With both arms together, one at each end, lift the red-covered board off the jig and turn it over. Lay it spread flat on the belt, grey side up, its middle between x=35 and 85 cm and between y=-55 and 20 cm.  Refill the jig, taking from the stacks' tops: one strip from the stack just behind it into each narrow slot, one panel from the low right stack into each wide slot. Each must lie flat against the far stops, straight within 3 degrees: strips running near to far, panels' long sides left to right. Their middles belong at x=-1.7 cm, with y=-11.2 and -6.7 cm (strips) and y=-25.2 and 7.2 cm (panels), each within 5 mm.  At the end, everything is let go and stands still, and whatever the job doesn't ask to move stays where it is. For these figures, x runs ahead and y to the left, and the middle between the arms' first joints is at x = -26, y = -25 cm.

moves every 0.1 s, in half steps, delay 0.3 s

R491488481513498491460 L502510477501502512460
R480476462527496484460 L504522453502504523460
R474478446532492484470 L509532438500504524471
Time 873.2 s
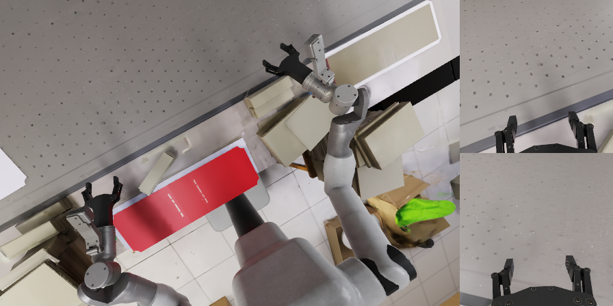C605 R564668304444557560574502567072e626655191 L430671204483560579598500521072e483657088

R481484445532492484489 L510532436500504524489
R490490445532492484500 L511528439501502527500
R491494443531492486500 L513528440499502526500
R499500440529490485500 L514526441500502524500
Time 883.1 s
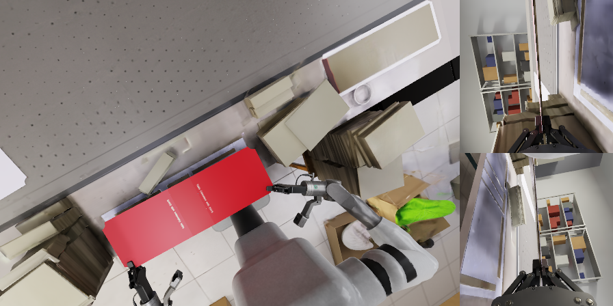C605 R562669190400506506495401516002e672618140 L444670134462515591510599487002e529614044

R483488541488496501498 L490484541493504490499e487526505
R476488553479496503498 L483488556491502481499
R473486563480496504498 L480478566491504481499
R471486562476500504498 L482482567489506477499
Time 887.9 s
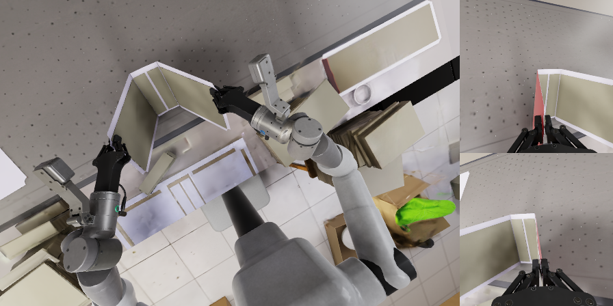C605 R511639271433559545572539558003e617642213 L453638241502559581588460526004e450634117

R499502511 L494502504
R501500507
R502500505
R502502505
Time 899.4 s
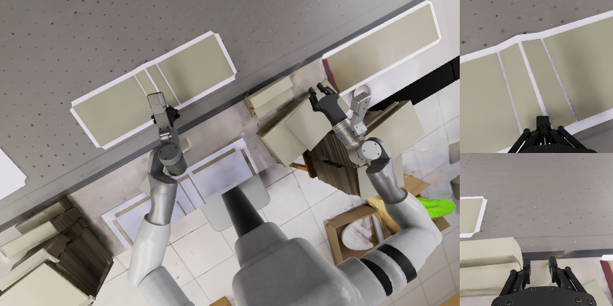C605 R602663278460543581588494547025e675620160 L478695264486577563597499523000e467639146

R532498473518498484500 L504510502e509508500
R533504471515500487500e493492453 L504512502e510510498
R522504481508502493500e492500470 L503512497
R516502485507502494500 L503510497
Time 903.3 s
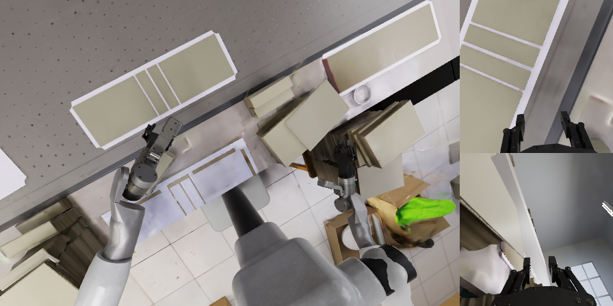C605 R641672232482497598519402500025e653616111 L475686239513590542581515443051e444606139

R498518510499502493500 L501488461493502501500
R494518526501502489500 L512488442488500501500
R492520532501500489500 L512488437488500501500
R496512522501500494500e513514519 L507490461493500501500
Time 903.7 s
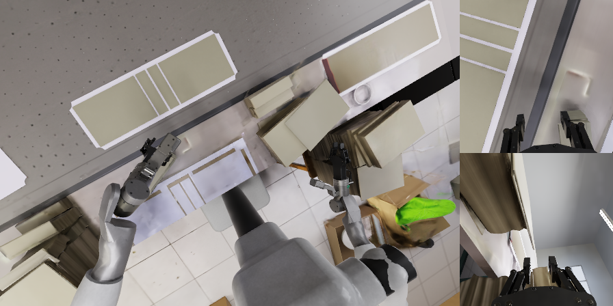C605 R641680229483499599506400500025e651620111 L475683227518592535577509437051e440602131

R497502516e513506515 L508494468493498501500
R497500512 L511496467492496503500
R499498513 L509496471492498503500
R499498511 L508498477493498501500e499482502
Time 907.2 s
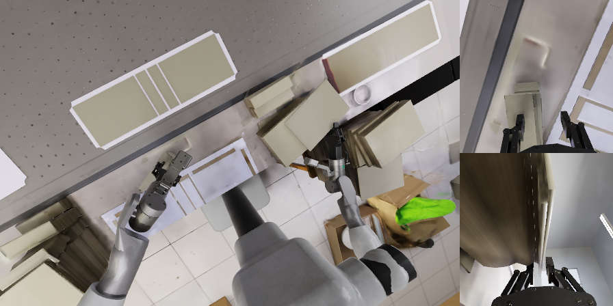C605 R637683249484500599500400500017e654631122 L480687207513597518580500440051e440590131

L501506498e503486508
L501506498e503486508
L499506497
L500506496
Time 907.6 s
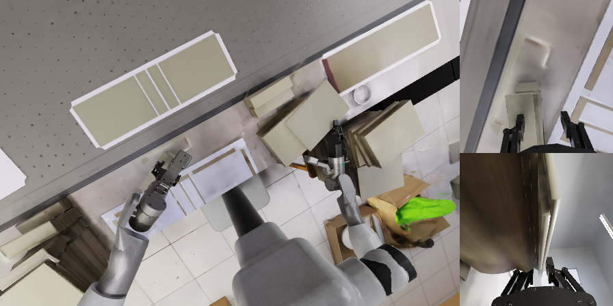C605 R636683251484499599500400499017e654632123 L480687207513597519580500440051e440590131

L500506496
L500504496
L500504496
L500506496
L500504496
L500504496
L500504496
L500504496
L500504496
R500500500500500500482 L500496496
R500500500500500500482 L500486496
R500500500500500500493 L489486506
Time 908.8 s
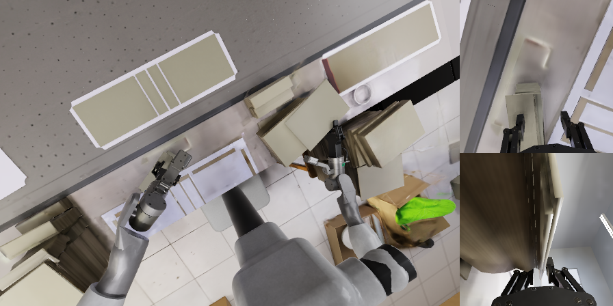C605 R637683251484500599500400500017e654632123 L480688208513597519580501440051e440588132

L481492518
L479496517
L485498513e507480510
L486500511e506480511
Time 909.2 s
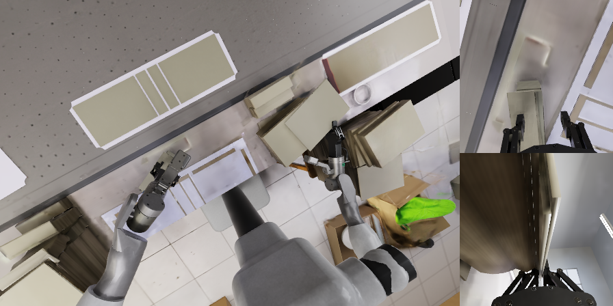C605 R637683251484500599500400499004e654632123 L479686208513597518580500440051e440587132

L486500511
L489500510
L494500508
L496502505
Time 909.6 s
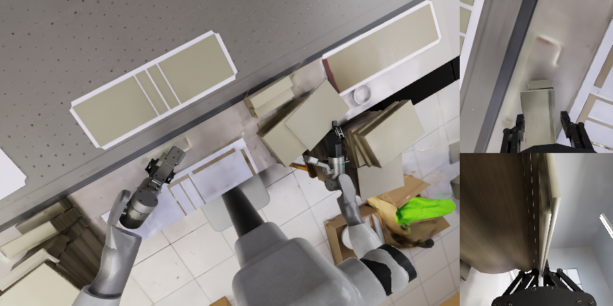C605 R637683251484500599500400500004e654632123 L475686210513597518580500440051e441584134

L500506500
L503508499
L503508499
L502506501
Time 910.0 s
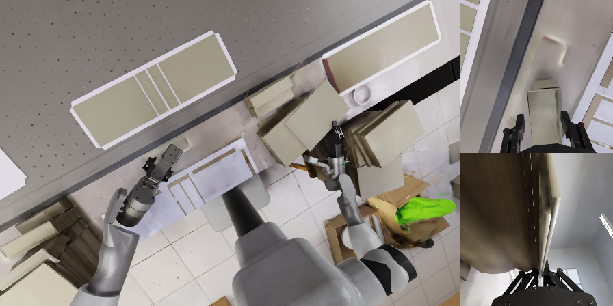C605 R637683251484500599500400500004e654632123 L474686212513597518580500440051e441584134

Le502492505
Le503490503
hold
hold
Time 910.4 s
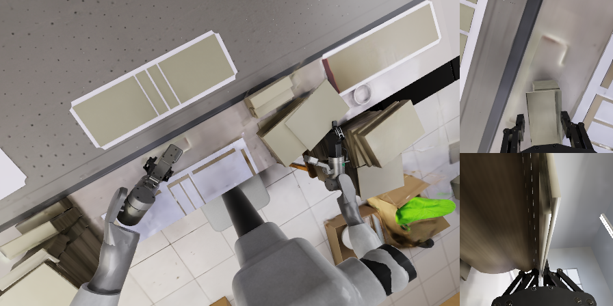C605 R637683251484500599500400500004e654632123 L474688211513597518580500440051e442585135

hold
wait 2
R506496474 L500498500501500498482
R512492450 L500498500500500500482
R510492436500504500496 L498498499500500500488
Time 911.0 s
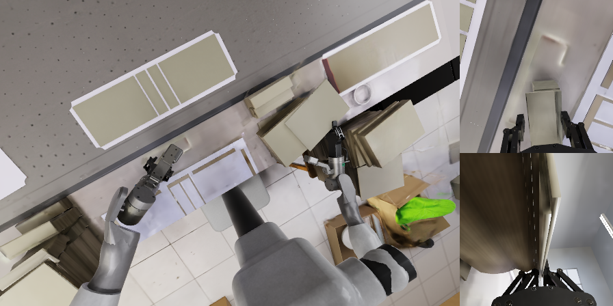C605 R637683251484500599500400500004e653631122 L474688211513597518580500440051e442584135

R503492437
R488494439500506500496
R478496443500508500496
R462494449502510501496 L500500500500500500506
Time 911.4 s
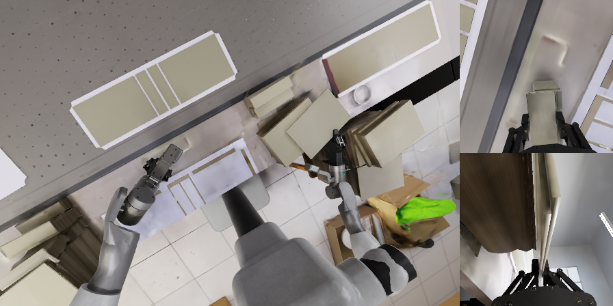C605 R638683241485500599500400500004e652627117 L474688212513597518580500440037e442584135

R455494455502510501496
R450494461501508503496e495484487
R448494465502506501496e506486496
R445496470502504501496
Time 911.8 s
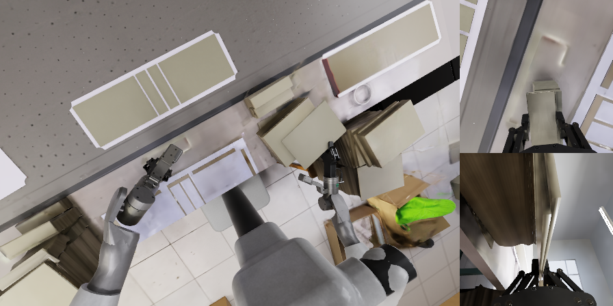C605 R633683229491501600499400501004e647623110 L474688212513597518580500440037e442584135

R455498474
R465498481501504503496e506502505
R482496492e524500515
R478498494
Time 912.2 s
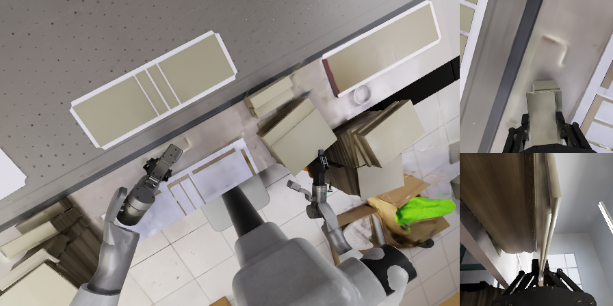C605 R623683222496500600499400500004e645621107 L474688212513597518580500440037e442584135

R479498493502502501496
R482498492
R485498493e516504514
R487500494e523504517
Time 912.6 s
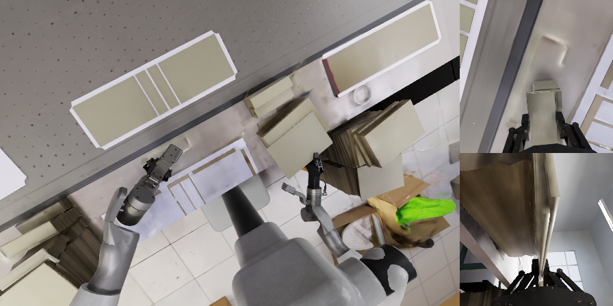C605 R619683219498500600500400500004e646621108 L474688212513597518580500440037e442584135

R484500497
R486500496500502500496
R486500496
R490500498e509504509
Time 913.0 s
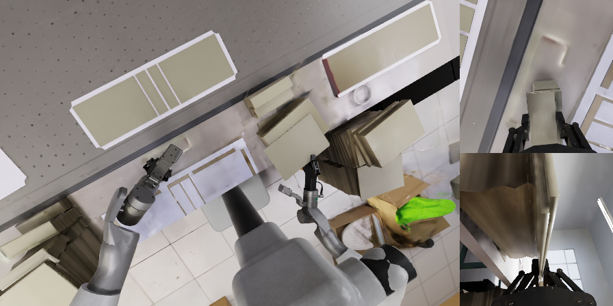C605 R616683218499500600500400500004e648621109 L474688212513597518580500440037e442584135

Re513502510
hold
hold
hold
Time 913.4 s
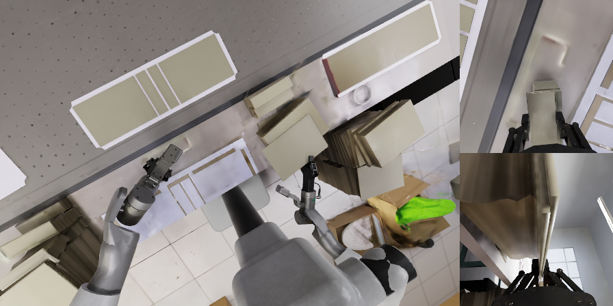C605 R614683217500500600500400500004e648622110 L474688212513597518580500440037e442584135

R499500502500500500514 L517478488501492498500
R500500500500500500513 L532454478502486496500
R500498500502500501510 L530454483502490496500
R502498501502492501500 L539478478503488493500
R501498503500486500500e536488523 L554494470503484488500
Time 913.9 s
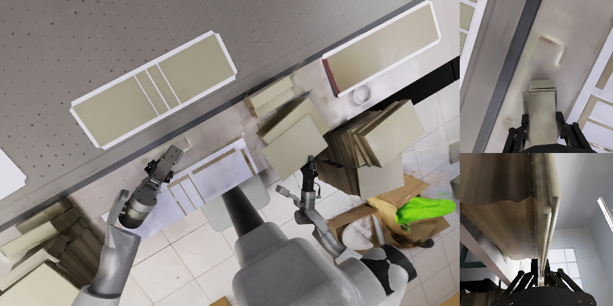C605 R614683217500500600500400500010e649622110 L476685210513597519583499444037e441584133

R504498502501486498500e536486523 L559502463502486486500e492510474
R500498500501484498500 L561508473504486486500
R504500500501484498500 L562516476501488487500
R506500501501484498500 L565520475500490487500
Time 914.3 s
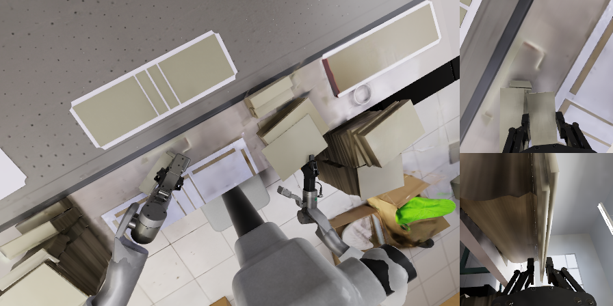C605 R614683217494500600500400500016e652621113 L486681205518596522588495453037e439585128

R504500502500484500500 L562524476499484488500
R504498502500482500500 L563530474498478490500
R504498500501486498500 L553526476496484494500
R506498501501484498500 L537526473495480497500
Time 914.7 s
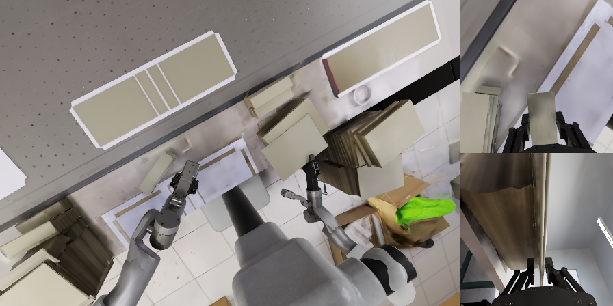C605 R614683217482500598500400500016e658618117 L498683200524594526592487462037e439588127

R504498502500478500500 L528526473494470499500
R505500503501478498500 L517526468493468501500
R505500503501478498500 L504522469492468503500e500532500
R504500502501476498500 L495520469491466505500e500532496
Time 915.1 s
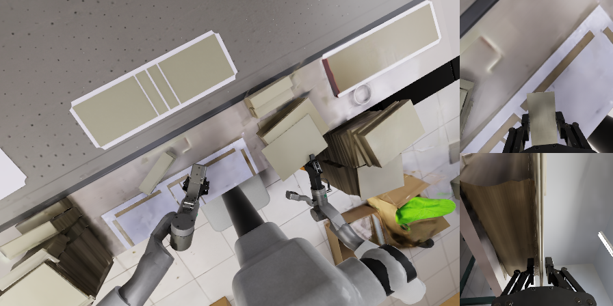C605 R614683218469500595501400500016e663616121 L507689196522593528596483480037e439592129

R504498502501476498500 L491516472493466506500
R504498500500476500500e516492523 L484514473494468508500
R504498500502476501500e512494521 L482512472494468508500
R507500503503480499500 L481512474492470507500e501526494
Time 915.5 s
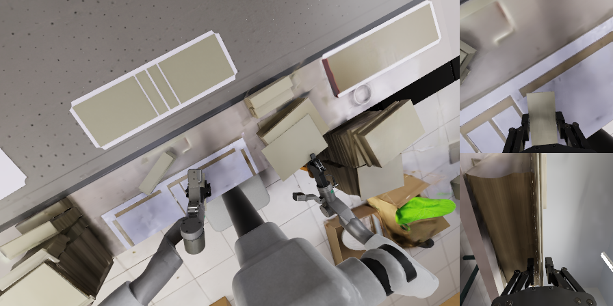C605 R614683218454500589500400500016e669613128 L506693190512595528599486506037e440597130

R503500503501482498500 L481510478495476506500e501526494
R501498503501486498500 L486508483496480505500
R502498501501492498500 L492504490497490503500
R502498501500494500500e496504494 L494502493499492502500
